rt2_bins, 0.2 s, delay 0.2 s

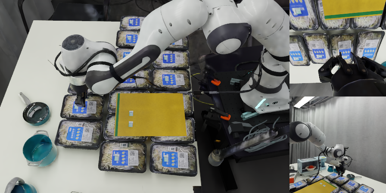R 763 106 125, 10 0 -100, 3 100 1, 40. Camera 485 667 1036, 2 -54 -84, -100 -4 0

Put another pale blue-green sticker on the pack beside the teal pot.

0 90 133 119 129 132 125 138
